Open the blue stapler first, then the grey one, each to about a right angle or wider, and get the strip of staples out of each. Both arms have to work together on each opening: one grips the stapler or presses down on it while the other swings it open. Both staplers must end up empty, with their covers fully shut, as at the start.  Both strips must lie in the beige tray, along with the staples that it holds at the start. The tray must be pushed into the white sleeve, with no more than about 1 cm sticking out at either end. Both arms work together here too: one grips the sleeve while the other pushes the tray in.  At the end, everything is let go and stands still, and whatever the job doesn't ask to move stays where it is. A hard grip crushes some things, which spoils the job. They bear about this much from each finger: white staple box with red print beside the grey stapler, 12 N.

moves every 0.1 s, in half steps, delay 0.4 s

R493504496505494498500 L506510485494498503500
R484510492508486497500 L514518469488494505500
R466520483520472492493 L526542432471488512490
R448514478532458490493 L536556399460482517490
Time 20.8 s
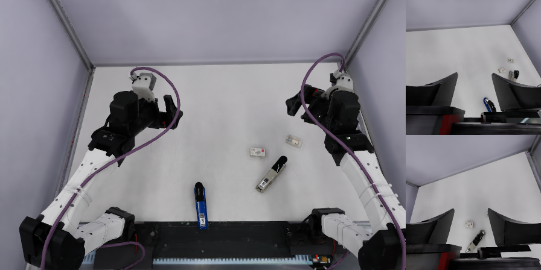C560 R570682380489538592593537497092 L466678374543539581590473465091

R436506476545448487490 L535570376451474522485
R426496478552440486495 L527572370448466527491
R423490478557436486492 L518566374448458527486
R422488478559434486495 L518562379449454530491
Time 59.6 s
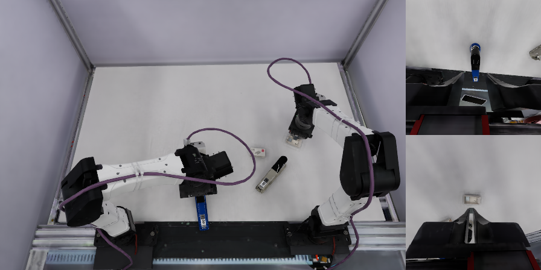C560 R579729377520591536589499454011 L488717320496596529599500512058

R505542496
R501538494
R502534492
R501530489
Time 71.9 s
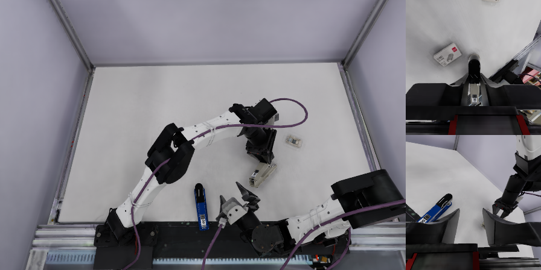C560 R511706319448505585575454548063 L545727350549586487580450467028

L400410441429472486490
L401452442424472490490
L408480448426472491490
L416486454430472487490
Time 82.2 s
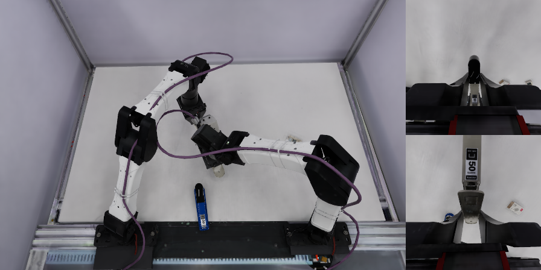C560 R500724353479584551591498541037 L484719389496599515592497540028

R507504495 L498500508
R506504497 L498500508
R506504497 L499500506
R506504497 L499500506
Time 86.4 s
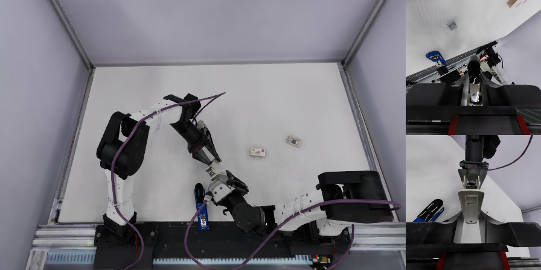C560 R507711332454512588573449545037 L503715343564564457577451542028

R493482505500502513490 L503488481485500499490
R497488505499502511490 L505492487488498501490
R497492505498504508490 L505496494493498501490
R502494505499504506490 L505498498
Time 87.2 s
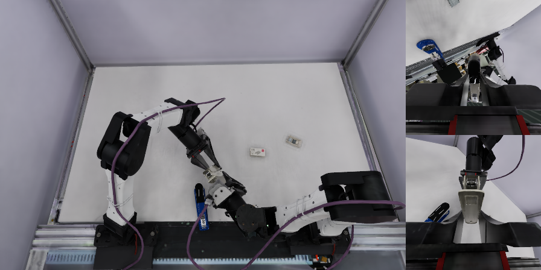C560 R504707330448509585573453549037 L502713337565556448576455546028

R502498505 L503498504
R502498505 L503498504
R502498505 L503498504
R503498504 L503498504
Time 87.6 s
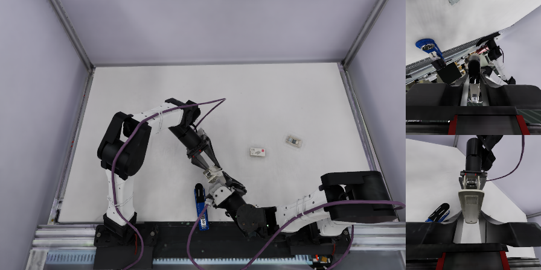C560 R504707330448509585573453549037 L502713337564556448576455546028

R501498503 L501498503
hold
hold
hold
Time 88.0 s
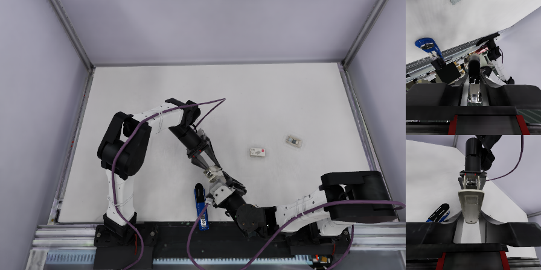C560 R504707330449509586574454549037 L503713337564556448576457548028

hold
hold
hold
R502500501500500500522
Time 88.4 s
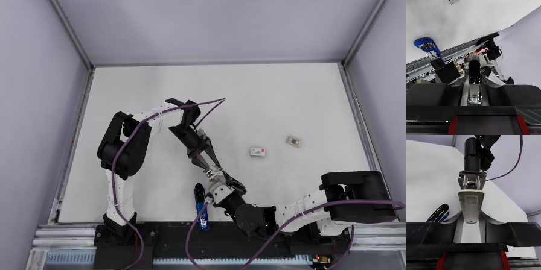C560 R504707331450509586575454548037 L503713337565556448576456548028

R502502501500500500522
R502502501500500500521
R497510492499492497500 L501498503505502496490
R495518488499490493500 L502496505505502494490
R495518488499490493500 L500496504505502494490
R495518488499490493500 L501496503505502494490
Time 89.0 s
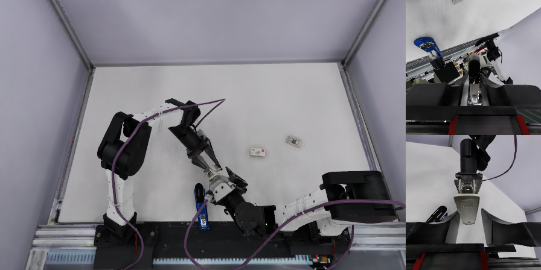C560 R505705332454507588578456544058 L503714337564556448576459550028

R508516468499490493500 L501496503505502496490
R523514451499494493500 L501496503
R520508418497486489500 L501496503
R513500401493480487500 L501496503
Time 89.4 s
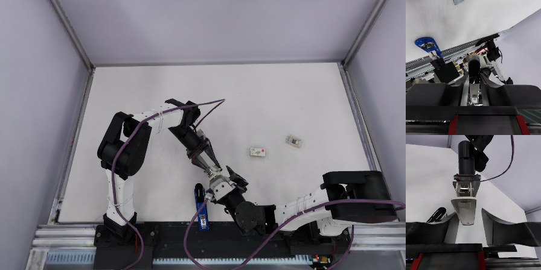C560 R504705332453507588578456545058 L503714337564556448576458549028

R484504409486468479500 L517486506509504496490
R456512423482460470500 L533476510516508495490
R444518439482458466500 L569454520535516493490
R445522440480456465500 L602434530552524491490
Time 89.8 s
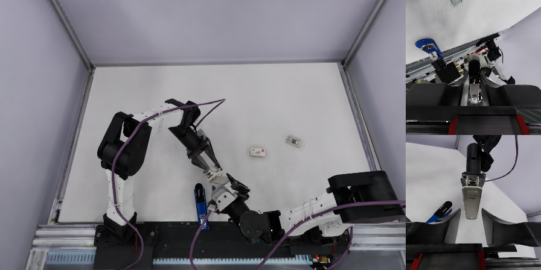C560 R504704321444509582571455554058 L503714337564556448576457548028

R467528451482464470500 L620434533563528492490
R480522460485472477500 L624444535564526493490
R489514474488484485500 L617474535564522499490
R492508485491492491500 L612494540564520502490
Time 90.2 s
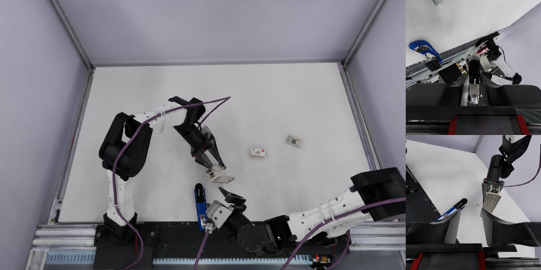C560 R497703311430521569554453569058 L510709339563560451577448535028

R496500491492498498500 L610532543567520501490
R496496495 L611560546569522497490
R495492497 L607600546570520496490
R495490497 L611624555570520491490
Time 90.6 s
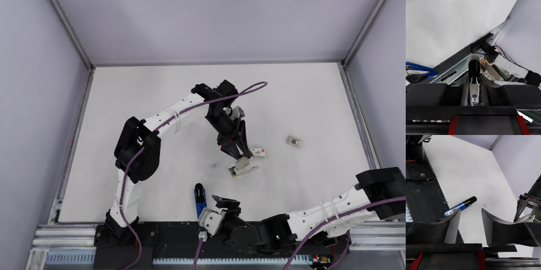C560 R495707306426532559540451577058 L530700342560570462577436504028

R496490500 L599610556578518493490
R496492500 L590586558584516494490
L570540552590510499490
L557506547591508502490
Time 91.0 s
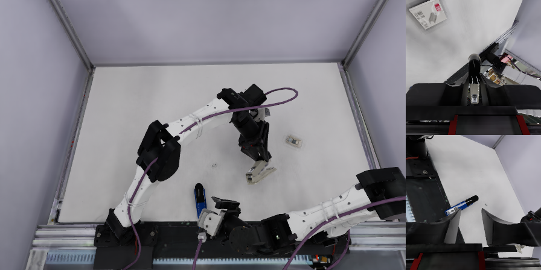C560 R495707306426533558540452578058 L544714343554580472577440477028

L541496543585502506490
L526492545581498508490
L515488546579496509490
L512486551577494508490
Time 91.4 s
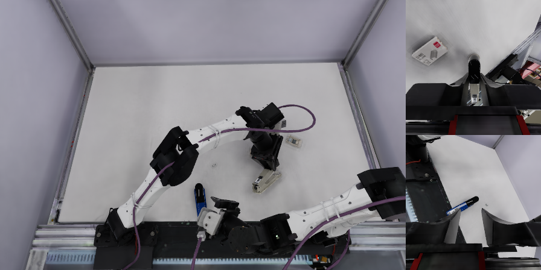C560 R495706305425533558541454579058 L552727344549586489574451454028

L510482550574492509490
L509480552571492507490
L507474551561490504490
L506470550551490502490
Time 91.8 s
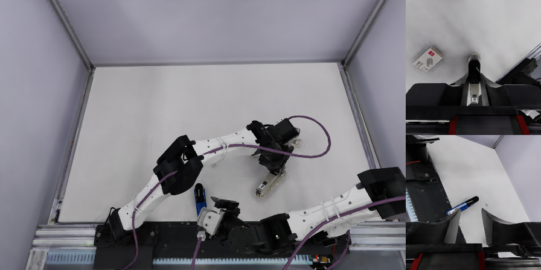C560 R495706305426533558541454579058 L557731342544589513572474436028

L504470549540488496490
L505472547532488494490
L505480543526488493490
L505486543523488494490
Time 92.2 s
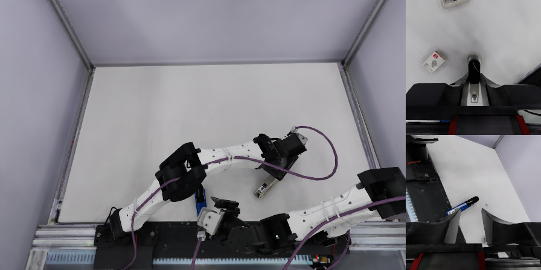C560 R495706305425533558541454579058 L557733342539587530571492430028

L504494540522488493490
L503502538522490493490
L503500538522490493490
L504500536521490495490
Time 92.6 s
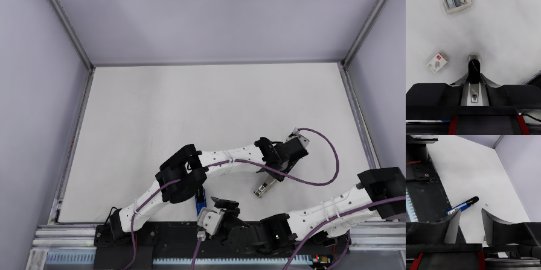C560 R495706305425533558541454579058 L558732343539585534571496430028

L503500538520488497490
L503500538520488497490
L503500538520488497490
L503500538520488497490
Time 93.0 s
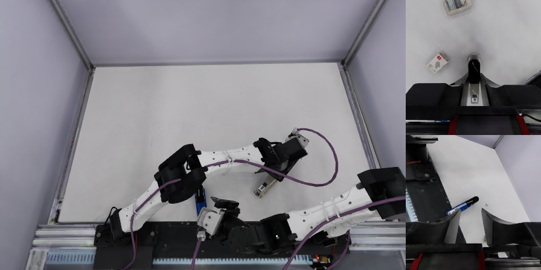C560 R495706305425533558541454579058 L558732343541585535571495429028

L502500535517490498490
L501500530514490498490
L501500525513492500490
L499500520511494501490
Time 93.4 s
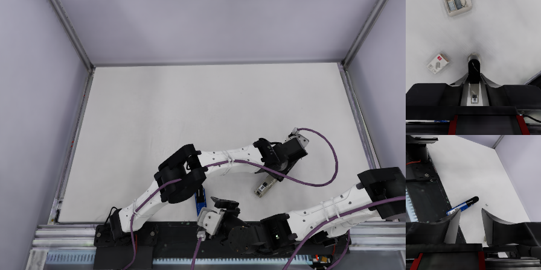C560 R495706305425533558541454579058 L558732344541584537571496430028

L498502512506496501490
L497504505
L496506503
L496506500
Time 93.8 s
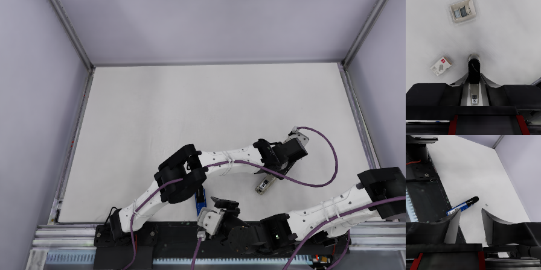C560 R495706305425533558541454579058 L559732347541581542573498432028

L496506500
L496506500501500503531
L496506500501500503531
L496506500501500503530
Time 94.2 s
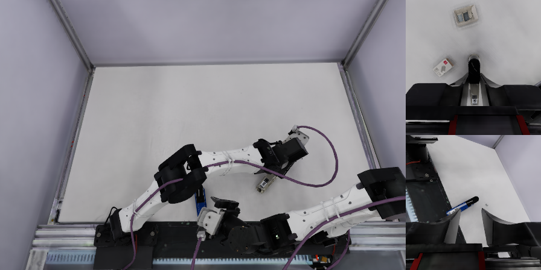C560 R495706306426533558541454579058 L559731348541580544574499432028

L502500496
L506492497
L507488495
L507488495
L502470492
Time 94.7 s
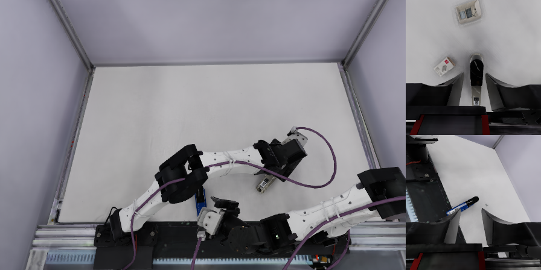C560 R494706305425533558541454579058 L558734348538581545574502433058

L497450487
L481406485497498496500
L466360483498496495500
L430338513500484491500
L403334544502474488500
R503504511499496493500 L377356569502464488500
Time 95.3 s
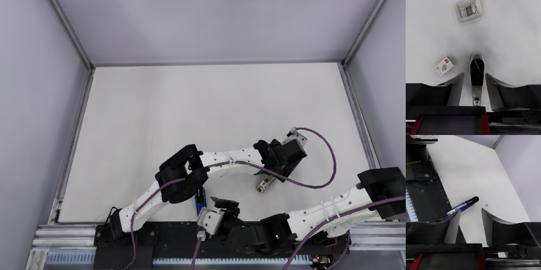C560 R494706305425533558541454579058 L556734348536582544574503433058

R504508522496492487500 L350394585500456496500
R506518546487480473496 L342424587498454499500
R508526558480470460500 L346432576499456502500
R510532564474458450493 L350426569500458500500
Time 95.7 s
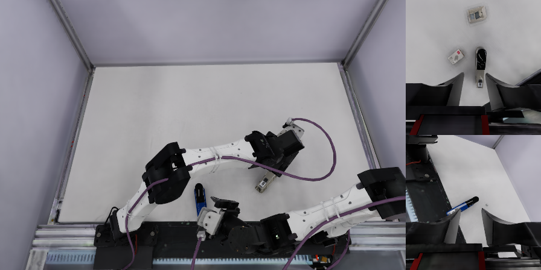C560 R494706306426533558541454579058 L546713350537580547578501437058

R511544557470450444495 L352416568501460498500
R514556548467442438493 L352412570501458498500
R516568540462438433500 L347416570501458498500
R520574535459438431494 L348418568500458500500
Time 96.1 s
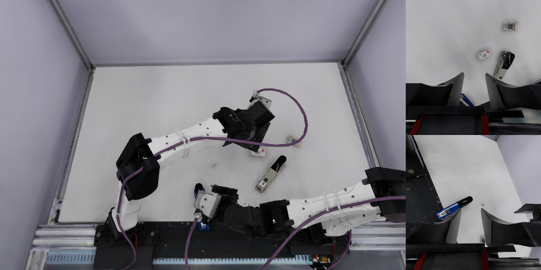C560 R495706320430544556535454581054 L523704364525581553590501456058

R525572531458438433500 L354410569504460497500
R530566529457440435494 L364398567505462496500
R535562529454442436500 L366396564507464495500
R538558526454444436495 L385406549505470496500
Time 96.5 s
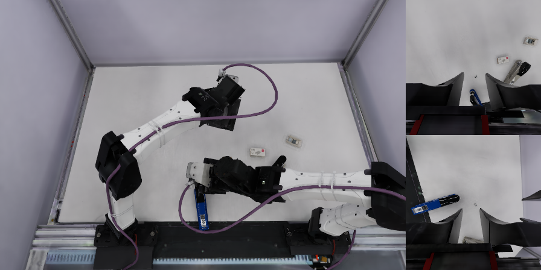C560 R495709334435564540514458590047 L504696375514582556596502473058

R543556522453446438500 L403426535504478497500
R544566502458454447500 L432448519500486500500
R542574484460462455500 L453466512498490499500
R541568460466472469500 L475480505
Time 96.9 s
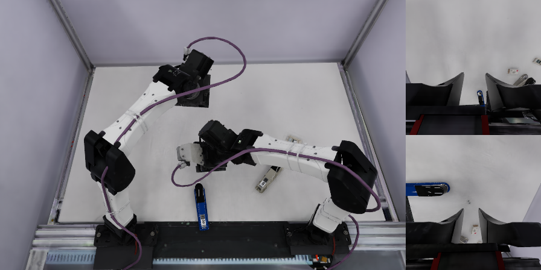C560 R495716351454587516483473595041 L480683390501580560600501497058

R529554452472482481500 L489490503
R521530455478488491500 L497494501
R517516459482492495500 L502492501
R517516459482494495500 L502488501
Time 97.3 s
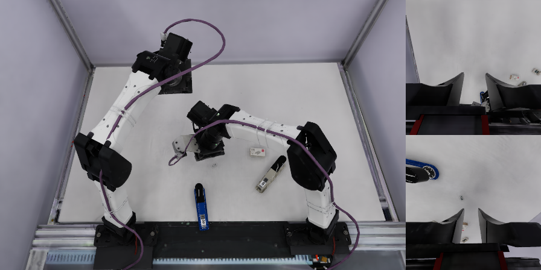C560 R498725358473596500464490593039 L471677393497579561600501505058

R517516459482496495500 L501486503
R517516459482496495500 L501488503
R517516459482496495500 L499494502
R517514464483496494500
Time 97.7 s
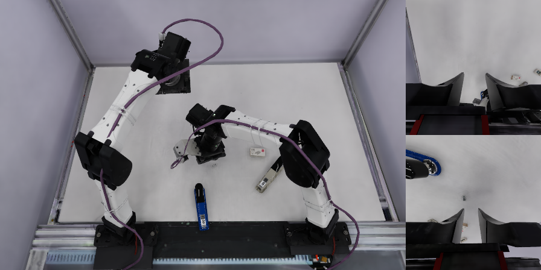C560 R498727357474597498461492592039 L470678393496580559600502505058

R516510470488498494500
R509504482491498495500
R506502489
R501502494
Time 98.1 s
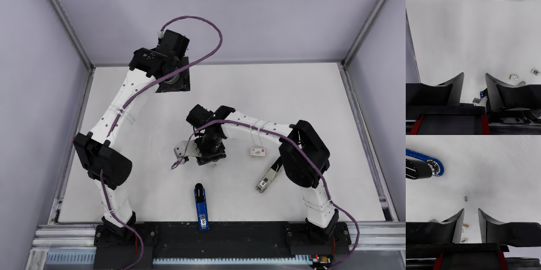C560 R499728354475597493460496591039 L470676393497580560600500505058

R498500499
hold
R496500503
R498500504
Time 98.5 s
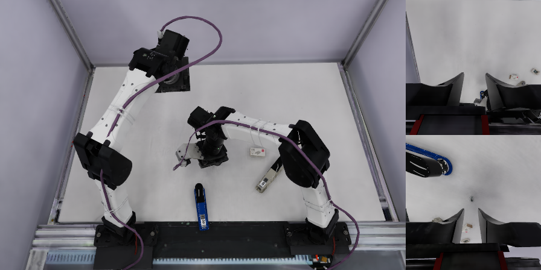C560 R501729352477597489459501591039 L470676393497580560600500505058

R498500504
R498500504
R498500504
R498500504
R498500504
R498500504
R498500504
R498500504
R498498504
R498498504
R495514506
R492530507504498502500
R489542508
R492550507
R496548503502498501500
R499544502
R500534500
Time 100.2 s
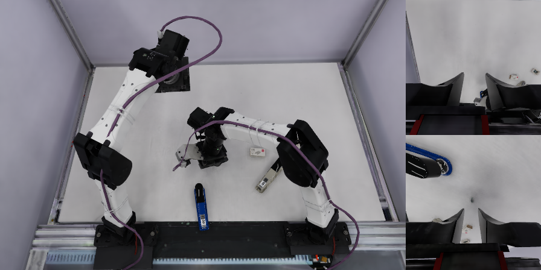C560 R500731353477597489459500591039 L470676393497580560600500505058

R500526500
R503522499
R505520498
R506520497
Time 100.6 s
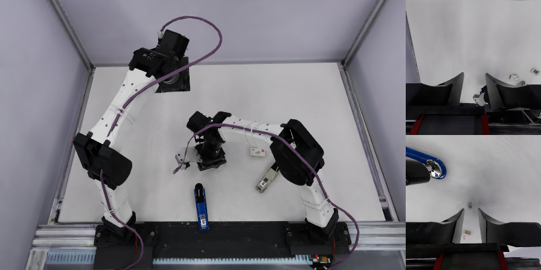C560 R499737353476597490458499591039 L470676393497580560600500505058

R507522495
R507522495499498497495
R507522495499498497495
R507518495499500497494
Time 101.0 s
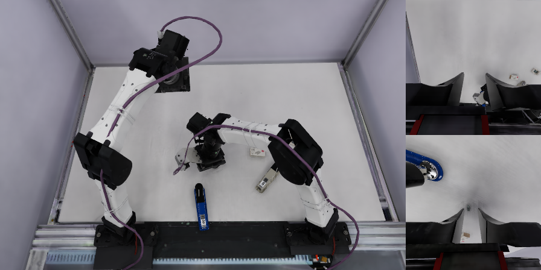C560 R499738354476596490458498591039 L470676393497580560600500505058

R507516495
R507512495
R509512496
R510512494
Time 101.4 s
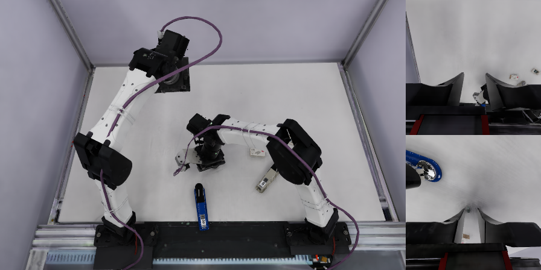C560 R499740354476597490457498590034 L470676393497580560600500505058

R510512494
R508510493
R505506496
R506506497
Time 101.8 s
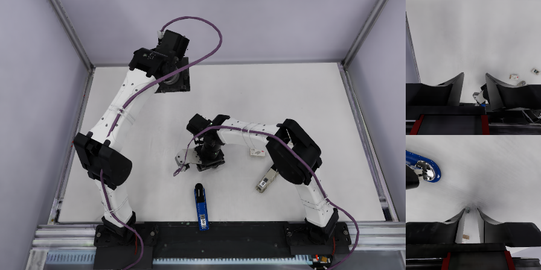C560 R499740354476597490457498590033 L470676393497580560600500505058

R506506497
R506506497499500497468
R506506497499500497468
R505506498498500499479
R505506498
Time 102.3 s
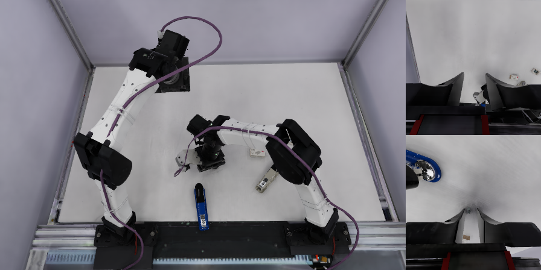C560 R499741353476597490457498590033 L470676393497580560600500505058

R504506497
R503506495
R503506495
R503506495
